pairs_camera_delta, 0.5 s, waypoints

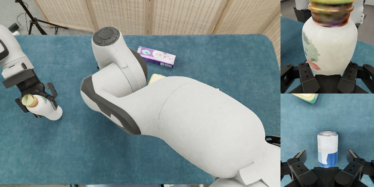R -84 -21 797, 0 37 93, -2 93 -37, 85. L -353 65 755, 44 86 24, -86 48 -17, 55. Camera 850, 0 -37 -93

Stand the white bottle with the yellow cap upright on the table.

R: rotation rx=-0.2 ry=+0.0 rz=+0.1 | L: position x=-6 y=+6 z=+13 rotation rx=-3.4 ry=+0.8 rz=-0.3 grip=-38
